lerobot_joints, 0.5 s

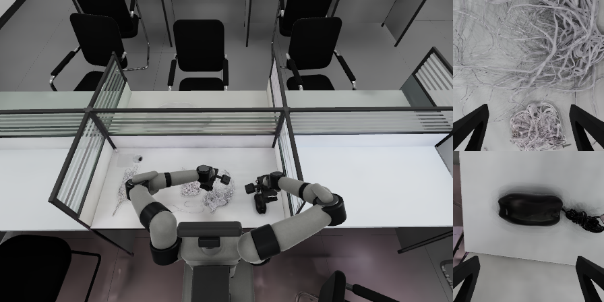R joints -98 65 -114 -113 14 20 -46, 305 -251 152, 0 1 -100, 99 16 0, 89. L joints -58 31 -79 -108 -12 53 -64, 396 32 90, 1 0 -100, -96 27 -1, 77. Camera -199 -37 1302, 55 -2 -83, -2 -100 1
{"right_j1.pos": -97.8, "right_j2.pos": 64.9, "right_j3.pos": -114.3, "right_j4.pos": -113.0, "right_j5.pos": 14.0, "right_j6.pos": 20.3, "right_j7.pos": -46.2, "right_grip.pos": 99, "left_j1.pos": -58.1, "left_j2.pos": 31.4, "left_j3.pos": -78.7, "left_j4.pos": -107.8, "left_j5.pos": -12.3, "left_j6.pos": 53.3, "left_j7.pos": -63.6, "left_grip.pos": 85}

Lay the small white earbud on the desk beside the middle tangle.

{"right_j1.pos": -97.8, "right_j2.pos": 64.9, "right_j3.pos": -114.3, "right_j4.pos": -113.0, "right_j5.pos": 14.0, "right_j6.pos": 20.3, "right_j7.pos": -46.2, "right_grip.pos": 100, "left_j1.pos": -58.6, "left_j2.pos": 36.1, "left_j3.pos": -75.0, "left_j4.pos": -101.6, "left_j5.pos": -12.2, "left_j6.pos": 41.9, "left_j7.pos": -66.0, "left_grip.pos": 71}
